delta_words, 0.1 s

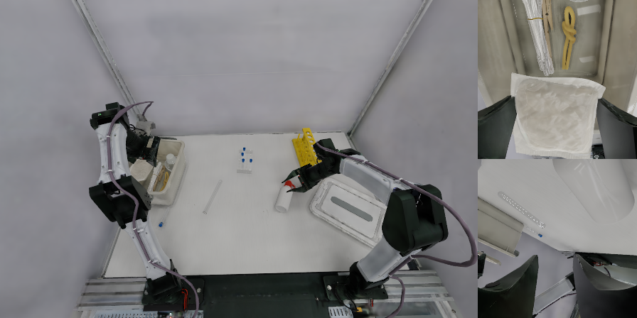R 184 670 409, -57 81 14, 42 42 -80, 33. L -383 602 489, 5 94 34, 99 1 -16, 79. Camera 802, -1 77 63, 100 2 0

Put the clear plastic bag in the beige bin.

R right 0 tipaway 0 open 1 L left 2 down 2 away 10 tipaway 2 ccw 2 close 41
